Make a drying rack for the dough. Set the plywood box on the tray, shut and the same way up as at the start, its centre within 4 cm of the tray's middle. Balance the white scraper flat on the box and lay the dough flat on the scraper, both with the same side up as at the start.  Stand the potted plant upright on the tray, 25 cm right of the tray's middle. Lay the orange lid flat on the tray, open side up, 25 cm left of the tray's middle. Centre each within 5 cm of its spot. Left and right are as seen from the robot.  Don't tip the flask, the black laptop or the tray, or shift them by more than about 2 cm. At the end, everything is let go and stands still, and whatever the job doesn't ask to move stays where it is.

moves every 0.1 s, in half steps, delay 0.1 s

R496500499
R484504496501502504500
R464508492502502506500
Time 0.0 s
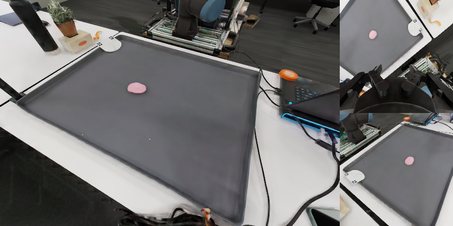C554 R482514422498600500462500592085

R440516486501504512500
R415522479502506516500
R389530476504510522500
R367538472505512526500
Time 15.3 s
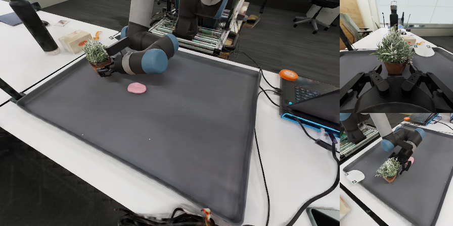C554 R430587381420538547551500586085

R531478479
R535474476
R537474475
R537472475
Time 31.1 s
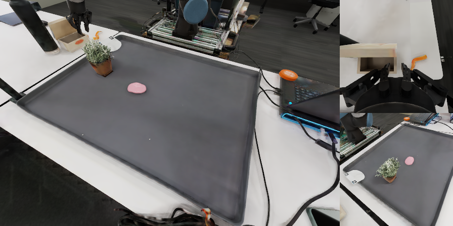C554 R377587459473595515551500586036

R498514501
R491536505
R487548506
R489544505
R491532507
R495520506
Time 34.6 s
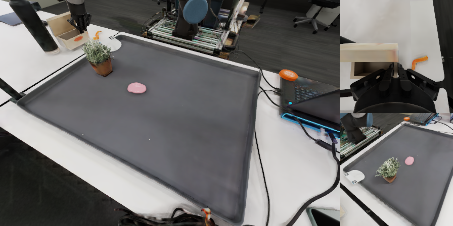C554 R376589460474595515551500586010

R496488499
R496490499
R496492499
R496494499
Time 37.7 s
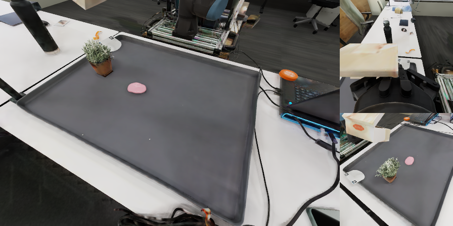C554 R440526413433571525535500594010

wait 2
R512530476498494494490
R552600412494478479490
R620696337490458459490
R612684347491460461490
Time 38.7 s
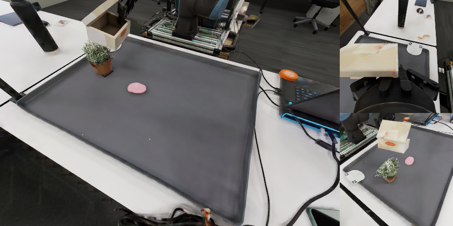C554 R456551392444582510516499599010

R657668401497466461490
R695692403497462455490
R649642432498472465490
R638626446499476469490
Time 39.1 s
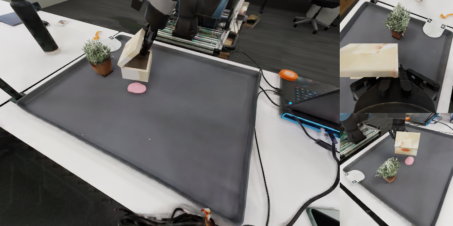C554 R476573379459591501501499600010

R594584467500484479490
R561554480500490485490
R534532488500494492490
R517518493
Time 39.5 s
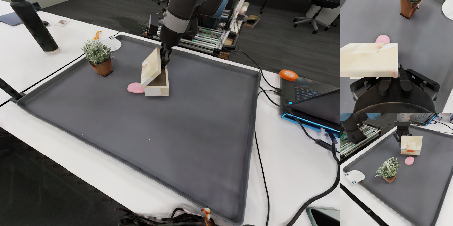C554 R488584374467595498493499600010

R509510495
R505506496
R503504497
hold
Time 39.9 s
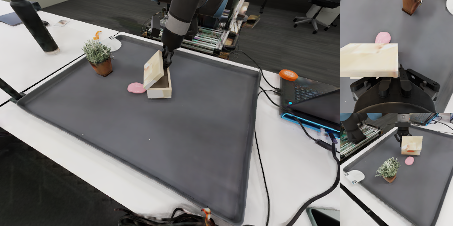C554 R491586373469595498492500600010

hold
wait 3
R498506499
R496518499
R496526499
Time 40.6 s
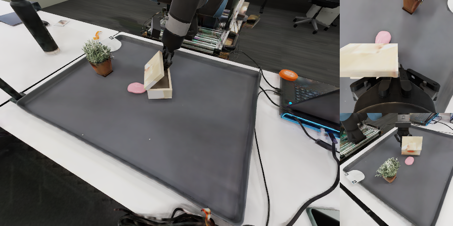C554 R491587373470595498492500600010

R496522499
R496516501
R496510501
R497506503
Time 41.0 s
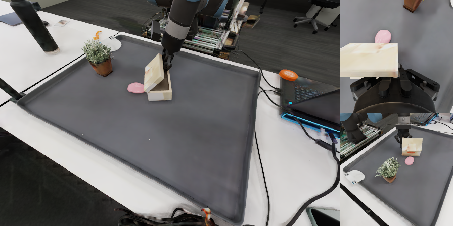C554 R491589373469595497492500600010

R497504503
R497502503
hold
hold
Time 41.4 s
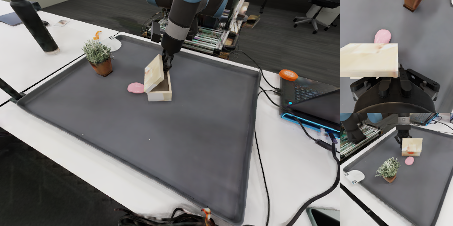C554 R490590373469595497492500600010

hold
R500500500500500500518
R500500500500500500518
R500500500500500500518
R500500500500500500518
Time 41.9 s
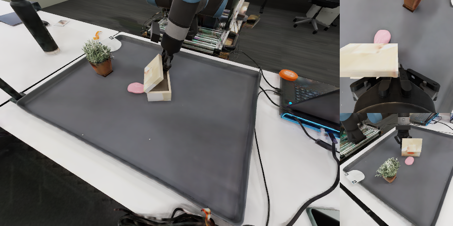C554 R490590373469595498492500600013

R500500500500500500512
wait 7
R511494501
R519490501
R521478502
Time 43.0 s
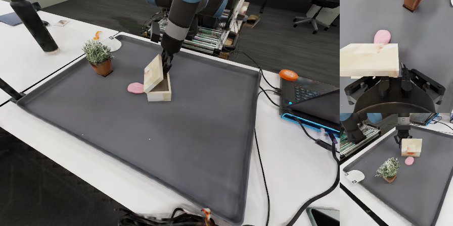C554 R490590373469595498492500600028

R521466500
R519458501
R515462500
R518462499
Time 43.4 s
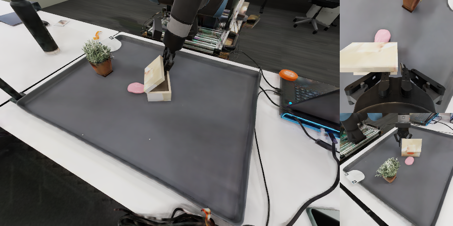C554 R492587374470595498492500600028

R525466499
R535472498
R541480499
R546486499
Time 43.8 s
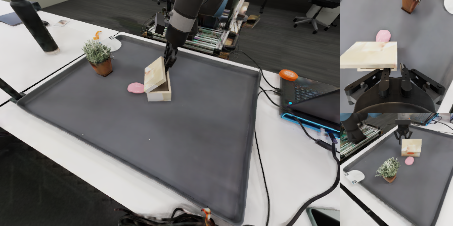C554 R495584374470595498492499600028

R546490499
R544492500
R542494500
R538494502
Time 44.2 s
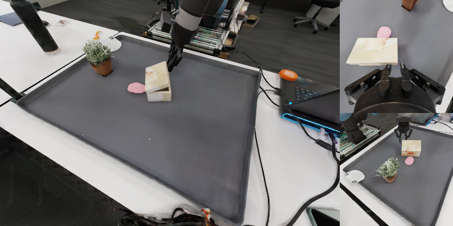C554 R499582374470595498492500600028

R536496502
R530496502
R528486502500500500510
R526476503500500500510
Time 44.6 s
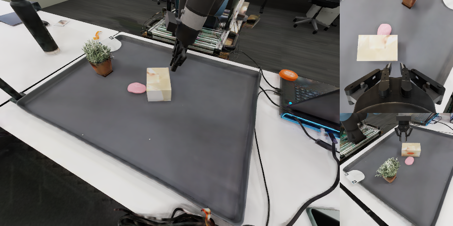C554 R503582374469595498492500600028

R526466503500500500510
R527458501500498500510
R523460500
R518470499
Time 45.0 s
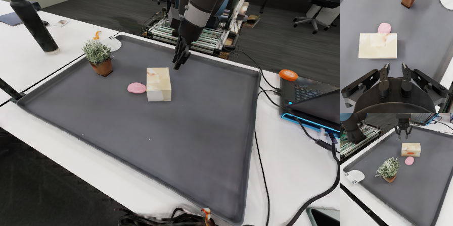C554 R506579375470595498492499600038

R512478499
R508486498
R505490496
R505492496
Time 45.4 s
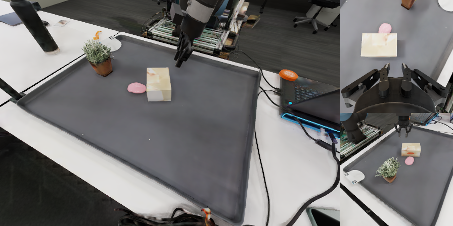C554 R507577375470595498492499600038

R505494496
R505494496
R503496497
hold
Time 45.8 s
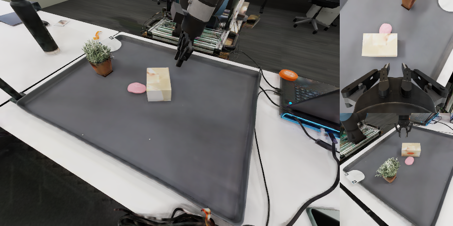C554 R508576375470595498492499600038

hold
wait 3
R499502502500502500493
R499502502500502500493
R499502502500502500493
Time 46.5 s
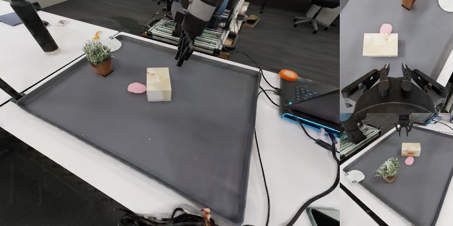C554 R508576374470595498491500600038

hold
hold
hold
hold
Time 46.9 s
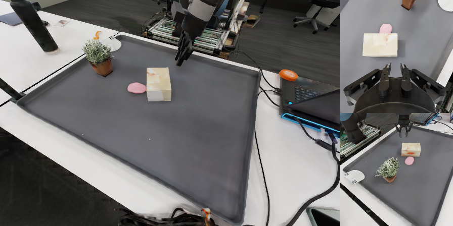C554 R508576374469595498492500600031

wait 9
R494498500
R472496504501508496500
R438494509504520491500
R398488521506536484500
R358480535505552476500
R322472553506566469500
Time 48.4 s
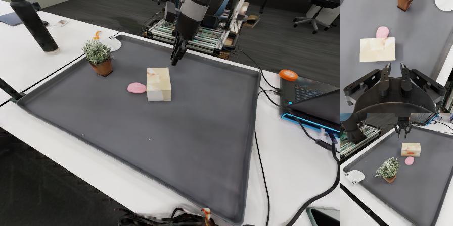C554 R501576376473596501499498600031

R295462576504578463500
R279452599502588458500
R271440624499596454500
R323450603498576463500
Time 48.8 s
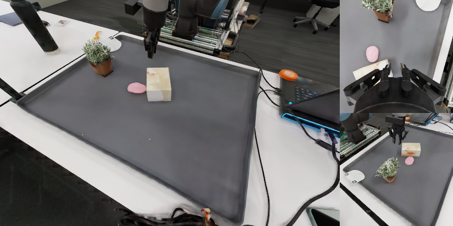C554 R481573382486599509524494597031

R328442618495580462500
R332434633493584462500
R330422655490592459500
R335414670488596458500
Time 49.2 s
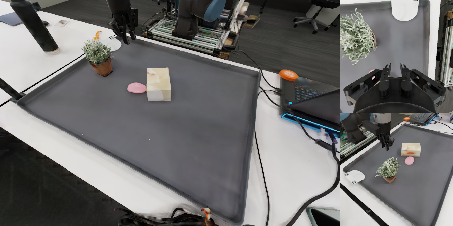C554 R455566398509599510558487580031

R348410675485596461500
R369410669483590463500
R392418654483580470500
R416428628485566475500
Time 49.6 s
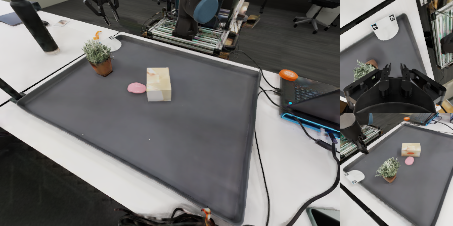C554 R437556419527596497582479553031

R442444596489550482500
R463462560493532490500
R479476535496518495500
R490486515497510497500
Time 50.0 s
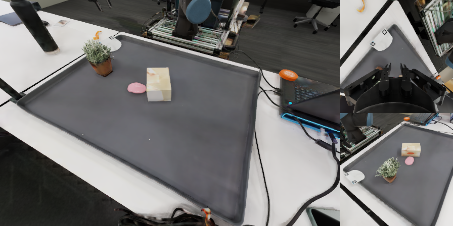C554 R429550432533593486590473534031

R495490506
R498492501
R498494501
R498494501
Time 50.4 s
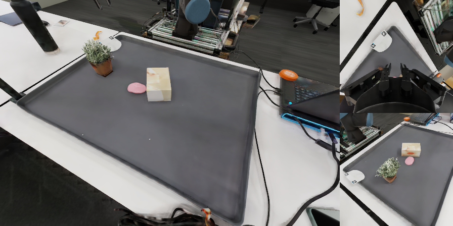C554 R428549433534593484591473532031

R500496500
hold
hold
hold
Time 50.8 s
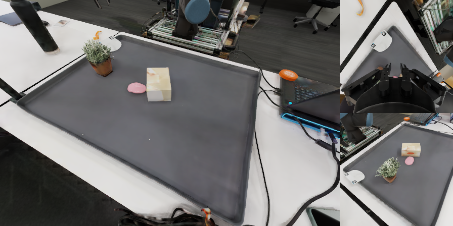C554 R428548433534593484591473532031

R496504499501500498500
R482516503505506488500
R463532509509514473500
R442552515513522457500
R423576522518530439500
R408598528522538425500
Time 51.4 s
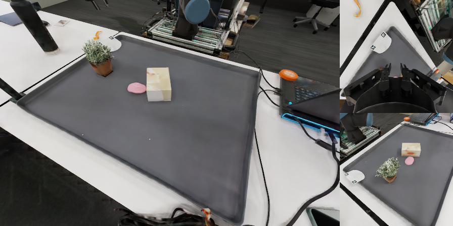C554 R425550434539591484590467528031

R402618534528542415500
R403634540532542408500
R410644542534540407500
R423648543532536410500
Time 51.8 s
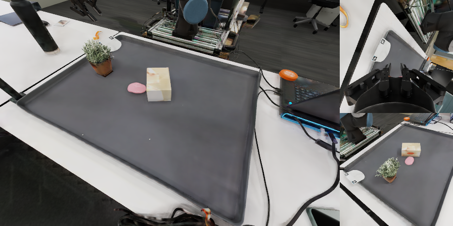C554 R414561437562576484578438510031

R437642541531532418500
R454624536526526430500
R468598528520518446500
R482566518513512465500
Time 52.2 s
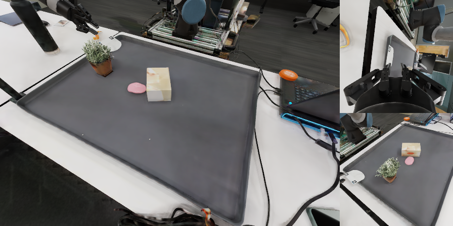C554 R404579443585550481548413489031

R491542511508506479500
R495526506505502488500
R499516502502502493500
R501512502
